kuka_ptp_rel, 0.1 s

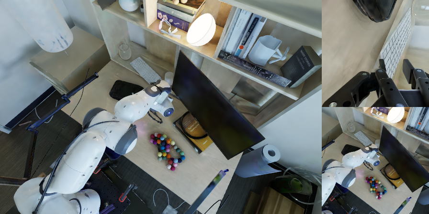R joints 3 67 7 -74 96 137 -49, 781 245 38, 43 79 -44, 20 39 90, 32. Camera 282 -257 1076, 35 29 -89, 64 -76 0

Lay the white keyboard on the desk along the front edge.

PTP_REL {A1 0.07, A2 0.00, A3 -0.09, A4 -0.03, A5 0.09, A6 -0.05, A7 -0.02}
GRIP(32.2)
